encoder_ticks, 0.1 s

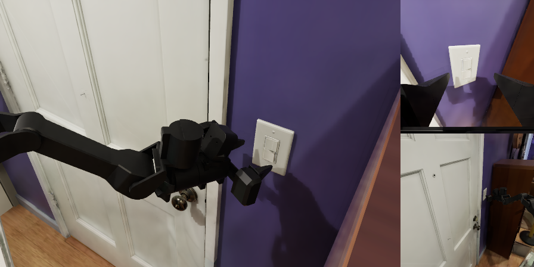R joints -29 141 100 30 -17 -4, 617 -289 121, 96 -20 -17, -20 -98 1, 86. Camera 200 -592 578, 52 58 -62, 75 -67 0
1713,3651,3190,2393,1850,2002,86

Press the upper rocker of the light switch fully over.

1711,3639,3169,2402,1848,2000,86
